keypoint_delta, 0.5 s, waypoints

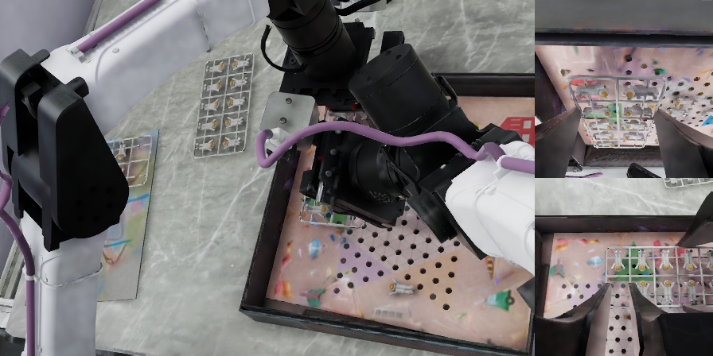R -191 630 314, -83 49 26, 27 -6 96, 19. L -186 666 408, 0 100 -2, 96 -1 -27, 76. Camera 718, -35 82 45, 92 39 0

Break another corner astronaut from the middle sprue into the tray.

R453513515502502497498505489 L500500500461501510538500489
